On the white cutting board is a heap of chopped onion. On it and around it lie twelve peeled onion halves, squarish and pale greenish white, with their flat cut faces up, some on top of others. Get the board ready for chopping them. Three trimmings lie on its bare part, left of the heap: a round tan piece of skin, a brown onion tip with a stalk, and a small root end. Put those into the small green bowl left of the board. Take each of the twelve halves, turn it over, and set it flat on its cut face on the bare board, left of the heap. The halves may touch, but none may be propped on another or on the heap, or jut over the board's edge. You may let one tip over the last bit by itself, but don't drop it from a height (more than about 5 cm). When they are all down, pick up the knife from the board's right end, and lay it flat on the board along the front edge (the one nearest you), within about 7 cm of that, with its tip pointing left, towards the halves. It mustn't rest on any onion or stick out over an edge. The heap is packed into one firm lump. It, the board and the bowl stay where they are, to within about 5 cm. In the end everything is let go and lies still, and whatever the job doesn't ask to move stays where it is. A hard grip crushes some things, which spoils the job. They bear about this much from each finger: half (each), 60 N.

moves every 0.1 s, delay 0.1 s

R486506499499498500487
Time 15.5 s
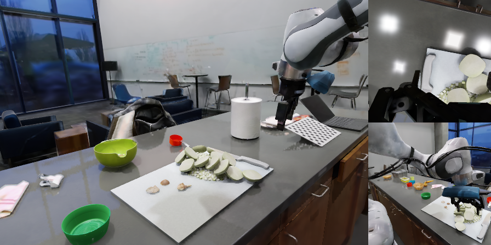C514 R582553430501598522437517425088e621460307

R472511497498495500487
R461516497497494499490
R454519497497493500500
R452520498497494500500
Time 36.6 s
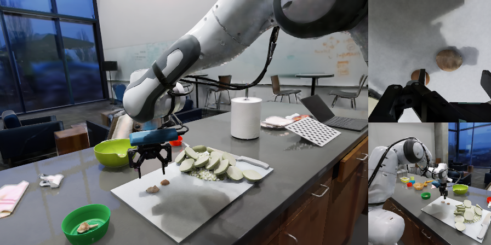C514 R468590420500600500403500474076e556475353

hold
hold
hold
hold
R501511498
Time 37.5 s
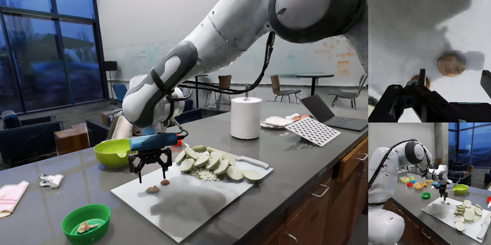C514 R469596419502600499403502474076e554478354

R499521500
R499513500
R499508500
R499504500
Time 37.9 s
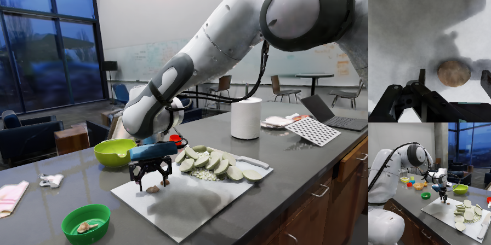C514 R469602419502600499403502474076e552480355

R499503500
R500502500
R500502500
R500502500501499502460
R500502500501499502460
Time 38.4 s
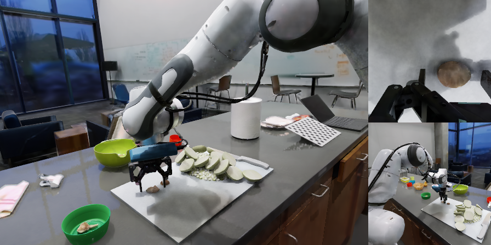C514 R468602419502600499403502474073e551480355

R501502499501499502460
R501501499500499501460
R502500498500499501460
R504500499500499500460
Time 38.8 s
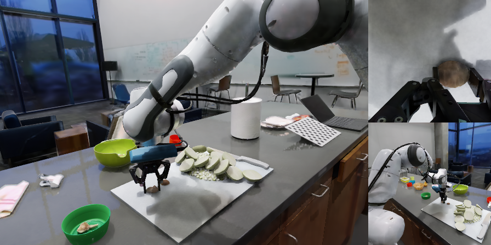C514 R468603419500600500403500474044e551480355

R504500499500499500460
R504500499500500500460
R503500499
R503500499
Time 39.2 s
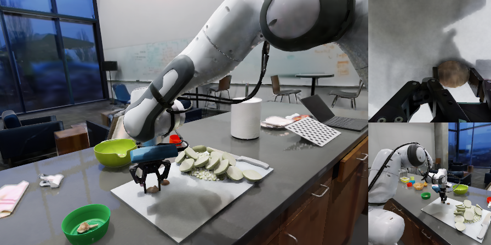C514 R468603419500600500403500474044e552480355

R502500499
hold
R499482498
R497465496
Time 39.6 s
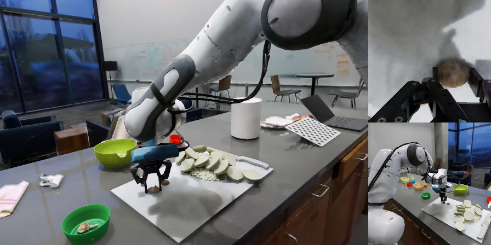C514 R469602419500600500403500474044e553479355

R493448493
R491436489
R492448491
R494466494
